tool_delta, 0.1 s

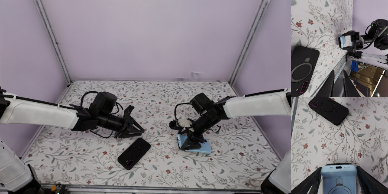R 157 594 406, -56 83 -3, 2 5 100, 74. L -25 514 392, 87 50 2, 50 -86 -10, 22. Camera 643, -1 64 77, 100 1 0

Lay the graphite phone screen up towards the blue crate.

R514499489501523495459 L510514533499503495499
